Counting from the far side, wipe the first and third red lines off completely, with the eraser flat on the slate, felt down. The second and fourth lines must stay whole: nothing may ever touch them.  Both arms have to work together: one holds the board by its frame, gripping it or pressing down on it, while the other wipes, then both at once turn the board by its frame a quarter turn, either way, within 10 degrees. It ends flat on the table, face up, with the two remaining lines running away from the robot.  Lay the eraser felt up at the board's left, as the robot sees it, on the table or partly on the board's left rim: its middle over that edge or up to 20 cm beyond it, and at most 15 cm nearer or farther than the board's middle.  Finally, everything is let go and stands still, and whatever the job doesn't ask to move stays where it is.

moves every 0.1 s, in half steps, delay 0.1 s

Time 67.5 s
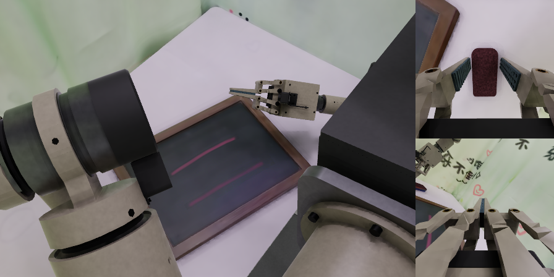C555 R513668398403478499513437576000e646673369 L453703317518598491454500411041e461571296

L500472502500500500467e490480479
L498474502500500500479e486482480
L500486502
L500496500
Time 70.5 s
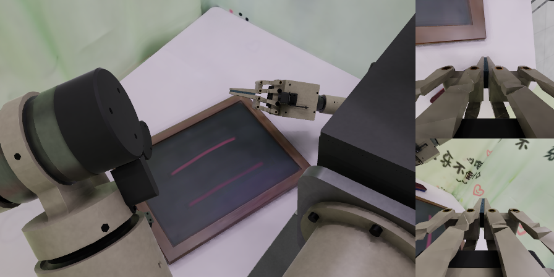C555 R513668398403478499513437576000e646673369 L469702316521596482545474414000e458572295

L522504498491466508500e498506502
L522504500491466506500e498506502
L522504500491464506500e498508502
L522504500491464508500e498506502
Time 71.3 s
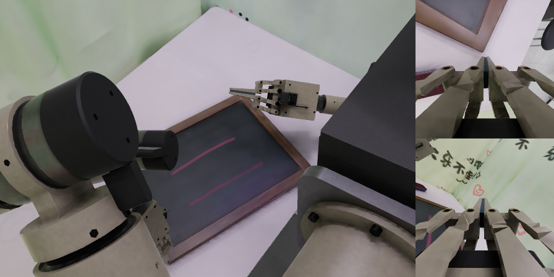C555 R513668398403478499513437576000e646673369 L478703316520596479585472455000e458574295

L523502502493466507500e498506502
L523502502493466507500e498504502
L521500503493468507500e498506502
L521500503493468507500e498504502
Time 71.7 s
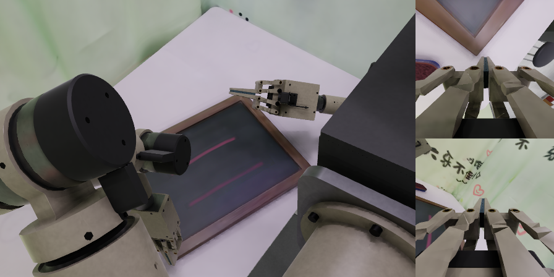C555 R513668398403478499513437576000e646673369 L483703317520596479595476480000e457575296

L521500503493468507500e498504502
L519500505495470507500e498504502
L519500505495470505500e498504502
L519500503495472505500e498504502
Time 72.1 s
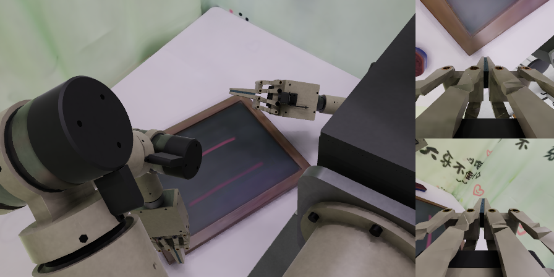C555 R513668398403478499513437576000e646673369 L487703318520596479598481505000e457576296

L517500503495474507500e498504502
L517500503497474505500e498504502
L517498503497474505500e498502500
L515498504497476505500e500504502
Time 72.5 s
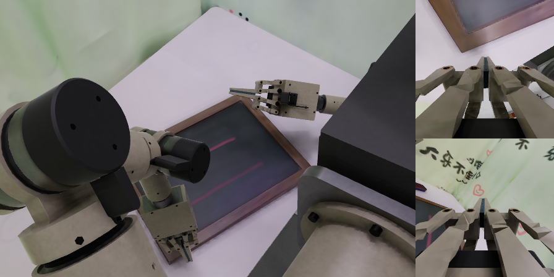C555 R513668398403478499513437576000e646673369 L491703319520596480596486526000e457577297

L515500504497478505500e500504502
L513500504497480505500e500504502
L513498504496482503500e500504502
L512498502496484503500e500502502
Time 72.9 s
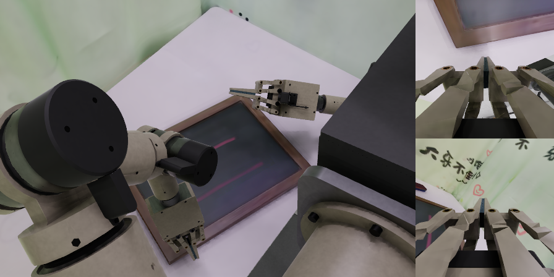C555 R513668398403478499513437576000e646673369 L494703320520596481590490541000e457578297

L511500502498486502500e500502500
L508500501498488502500e498502500
L506498501498490502500e500502500
L506498501500492502500e500500500
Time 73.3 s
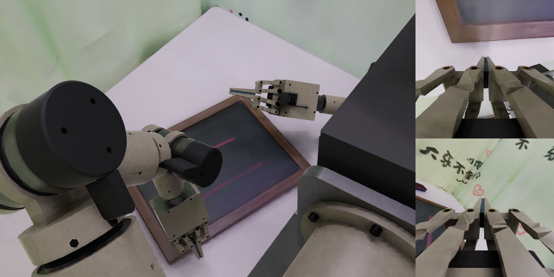C555 R513668398403478499513437576000e646673369 L496703320520596481586492551000e457578297

L504500501500494500500e500500500
Le500502500
Le500502500
hold
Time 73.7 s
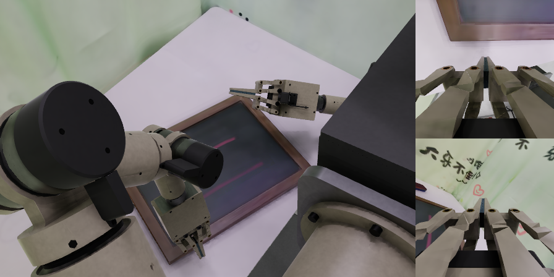C555 R513668398403478499513437576000e645673370 L496703320520596482584492554000e457578297

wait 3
R497498492504496499500e498502502
R487490472511488502500e488508514
R475482445519476507500e474514529
R466482421532464507500e459520543
R466492406539456504500e448522555
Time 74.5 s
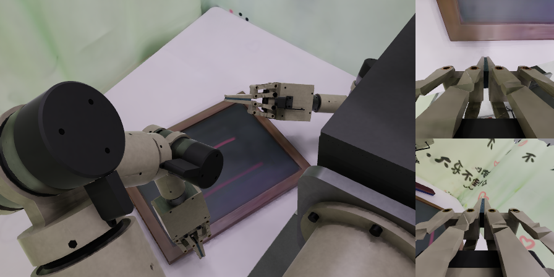C555 R509665389405476482505428569000e641675374 L496703320520596482584492554000e457578297

R473512399546452498500e438518565
R480538408556448493500e429514575
R488568431562448485500e419506585
R495594472569454478500e415496587
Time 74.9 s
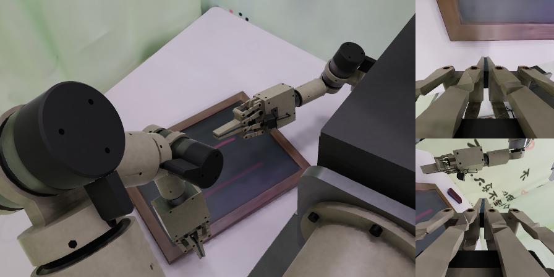C555 R504672368419495441481408535000e627678389 L496703320520596482584492554000e457578297

R499610520574462471500e414486590
R502612573575472465500e414474590
R505598623577484461500e417464587
R505574661575496461500e422456580
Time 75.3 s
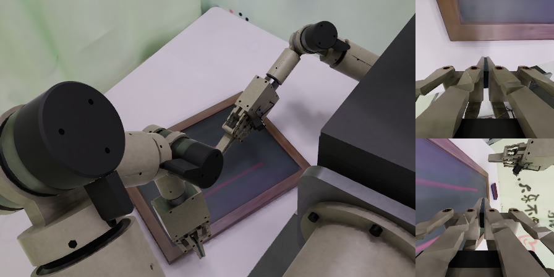C555 R505696377442549435456414474000e609675407 L496703320520596482584492554000e457578297

R507542685569506464500e431450572
R512512689563514467500e440448563
R516486676554520473500e450450553
R515470648543520481500e462458541
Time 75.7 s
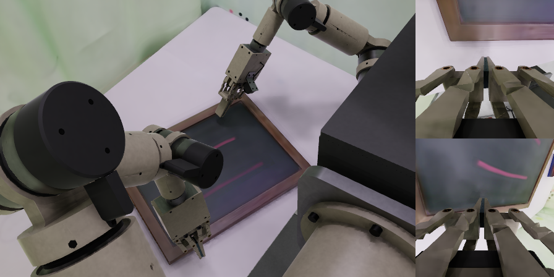C555 R508704416459587473433452443000e596665422 L496703320520596482584492554000e457578297

R512470609532516486500e472466529
R508480561517510493500e485480517
R504490522506504497500e495492507
R501498504
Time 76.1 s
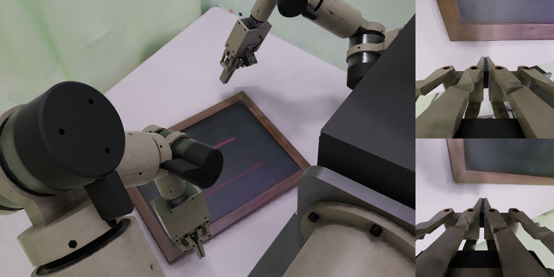C555 R511699435466594495424469442000e590659427 L496703320520596482584492554000e457578297

hold
hold
hold
R500512500 L500508500
R500524500 L500516502
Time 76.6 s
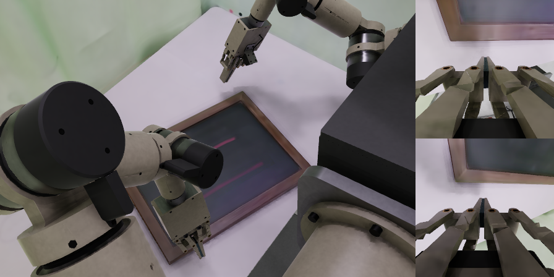C555 R511699435466594495424470443000e590659427 L496703320520596482584492554000e457579297

R502528500 L498520502
R502528500 L498520500
R502518500 L500512500
R502518500 L498512500
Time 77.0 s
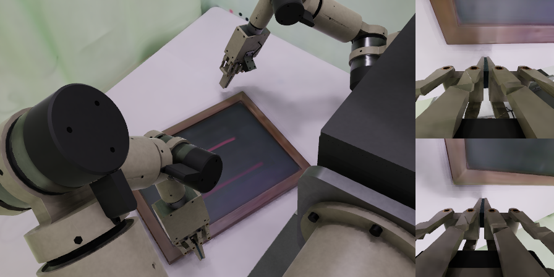C555 R511705435466594495424470443000e592661427 L496707321520596482584492554000e457582299

R500526500 L498518502
R502530502 L500520502
R502528502 L498520500
R500518500 L498512500
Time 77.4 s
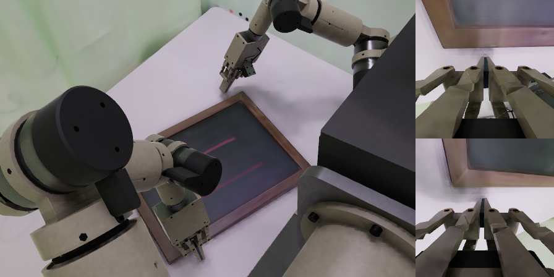C555 R511710435466594495424470443000e594662426 L496710321520596482584492554000e457584300

R511506496501498496500 L488504502501498504500
R523502494503496491500 L476502504501498506500
R526500496502494489500 L472500505501498506500
R524500496502494489500 L472500505501498506500
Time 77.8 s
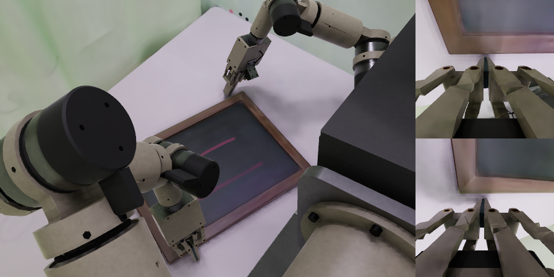C555 R514712435470595496424474441000e594663426 L493711321518597483584494555000e457584300

R523500494503494491500 L470500505501498506500
R519500495503496491500 L477500506e488506492
R519502495503496491500 L477500508501498504500e488508492
R523500492501494492500 L475502508501496506500
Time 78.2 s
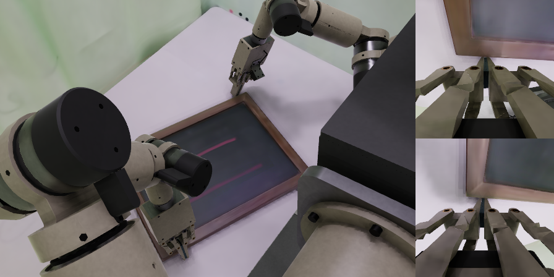C555 R519712434477597497424480438000e594662426 L487711323514598483583497556000e456584299

R525500490501494492500 L473502509503496506500
R523500490503494491500 L473500509503498506500
R523502490502494489500 L473500509501498506500
R517502493501496492500 L479500506
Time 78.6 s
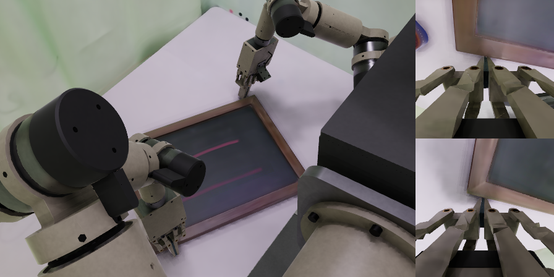C555 R524712432484599497426486435000e593662425 L481712324511598485582500558000e455584298

R517500491501494494500 L479500508503498504500e488506492
R522500488501494494500 L476500512503496506500
R522500486499494492500 L478500512503496506500
R522502486499494492500 L476500512
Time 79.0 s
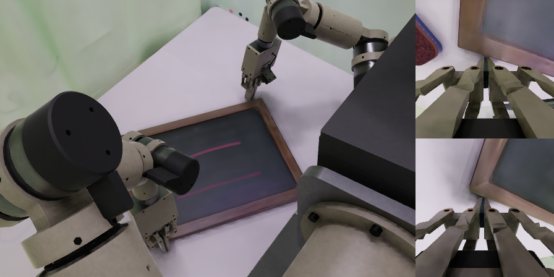C555 R529712430490599497428491432000e593662424 L477712326507599487580502559000e454584297

R522502486501494492500 L474500513501498504500
R518500489501496494500 L479500510503498504500
R516500487499496496500 L482500511503498504500
R518500485499494494500 L478500514503498506500e489510494
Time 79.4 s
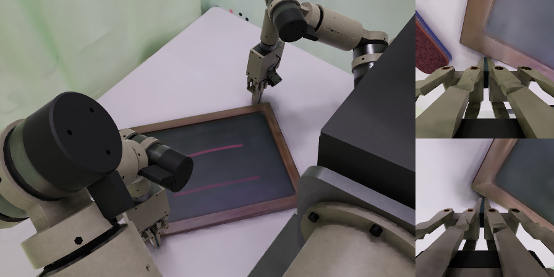C555 R533712427495600497430494429000e593662423 L472712329505599489579503561000e454585297

R519500483499494492500 L476502516503498506500e489512494
R519500483499494494500 L478502516503496504500
R521500482499494494500 L476500514503496504500
R516500487499494494500e501498506 L482500511
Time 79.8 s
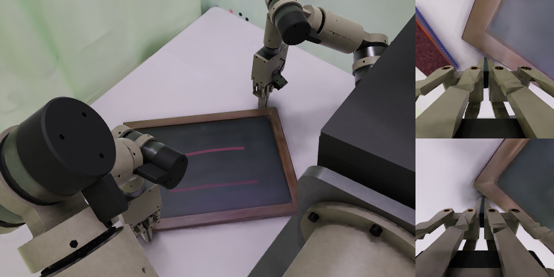C555 R538712424501600496432497426000e593662422 L467712332501600491578505563000e453586296

R514500486499494494500e501498508 L484500513503498504500
R517500483499496494500 L481500517505498503500
R517500481499496496500 L479500520505498503500e493510495
R517500481499494496500 L479500520503498504500
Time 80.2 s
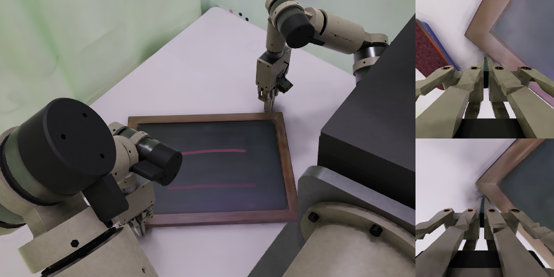C555 R541712420505600495435500424000e593662422 L463712336499600493577505564000e452587296

R519500479499494494500 L481502519503498504500
R513500484497496494500 L484502515503498504500
R511500482497496496500e501498508 L484500515505498503500
R515500479497494496500e503500508 L483500519505496503500
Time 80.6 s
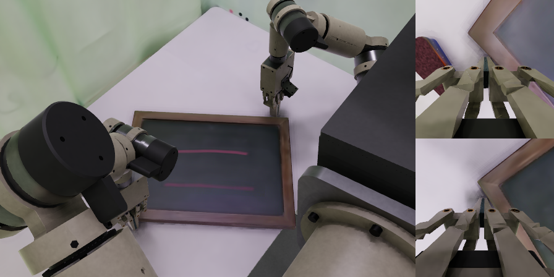C555 R545712416509599494438501421000e593663420 L459712339497600496576505565000e452589296

R515500479497494496500 L481500521505496503500
R514500477497494496500 L482500523505498503500e493514497
R514500477497494496500 L483500521505498503500e493516497
R513500480497496496500 L489500516
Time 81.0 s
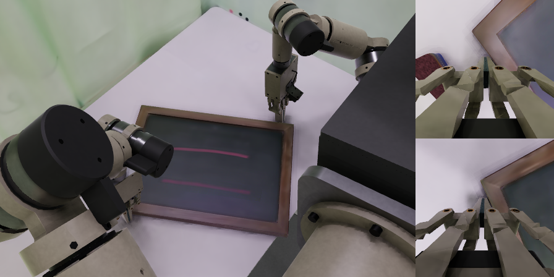C555 R548712411512599493442501419000e594663420 L455712344494600499574505567000e452590296

R511500480497496496500e500496510 L487500518502498502500
R510500476497496496500e500496512 L486500523505496503500
R510500478497494496500 L486500525505496503500
R510500476497494496500 L486500525505498503500
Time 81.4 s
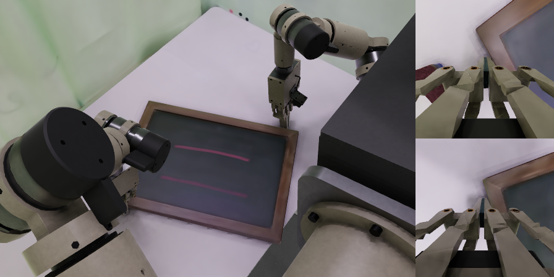C555 R550712407515598491445501417000e594663420 L452712349492600502572504569000e452592297

R512500474498494498500 L486500523505498503500
R510500478496496499500 L489500518e493514497
R509500478496496499500e500496512 L491500520504498501500e493516497
R506498475496496499500e498494514 L492500526506498501500
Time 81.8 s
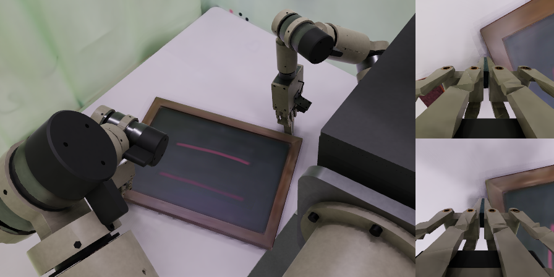C555 R553712401517598489448499415000e594664419 L449712353490599505571504570000e452595298

R507498479498496498500 L488500526507498503500
R508500474496494499500 L488500526507498503500
R508500472495494497500 L490500524504496501500
R507500479498496498500e497494509 L491500520504498501500
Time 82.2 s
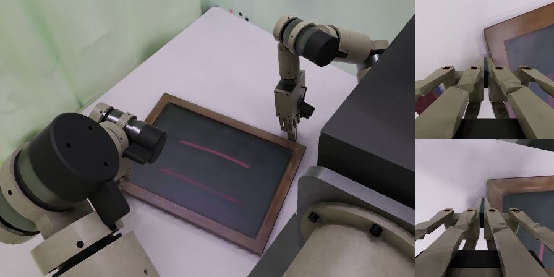C555 R554712396519597487451498413000e594664419 L447712359488599509569501572000e452597298

R505500479496496501500e500496514 L493500521504498501500
R505500479496494499500 L494500525504498501500e498520500
R506500475496494499500 L494500527506498501500e498522500
R506500475494496501500 L494500527506498501500
